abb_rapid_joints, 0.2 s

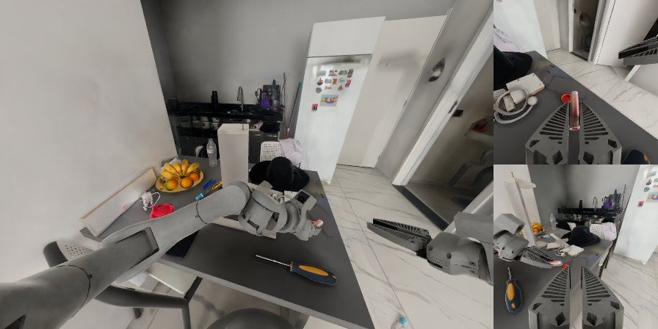R joints -108 -20 69 -141 44 -34 52, 348 -387 147, 83 39 -40, 43 -90 0, 26. L joints 7 23 60 -126 -89 60 46, 408 -234 67, 38 -69 -62, -86 -51 4, 22. Base. Camera 38 26 524, 89 0 -46, 0 -100 0
T_ROB_R: MoveAbsJ [-107.6,-19.5,68.6,-141.2,43.8,-33.7,51.9], vmax, fine, tool0;
T_ROB_R: g_MoveTo 26.5;
T_ROB_L: MoveAbsJ [7.2,23.5,59.8,-126.4,-89.3,59.6,46.4], vmax, fine, tool0;
T_ROB_L: g_MoveTo 22.5;
Set_base [0.0,0.0,0.0];

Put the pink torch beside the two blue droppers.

T_ROB_R: g_MoveTo 27.3;
T_ROB_L: MoveAbsJ [11.7,29.1,52.0,-130.0,-92.9,59.9,45.2], vmax, fine, tool0;
T_ROB_L: g_MoveTo 0.0;
